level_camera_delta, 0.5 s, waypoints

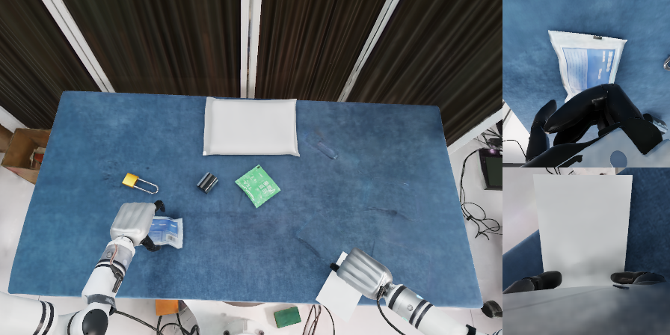R 277 870 71, -2 100 -9, -82 3 57, 53, tips -19 89 126, -31 133 143, -33 83 89, -45 83 72, -61 80 64. L -210 839 178, 41 91 -3, 3 1 100, 85, tips 4 78 137, 15 149 145, 23 84 90, 37 81 75, 53 79 68. Camera 885, 3 92 38, 100 -3 0

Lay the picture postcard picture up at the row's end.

R499503501501500501498 L500500500500500500506t500501499i500500500
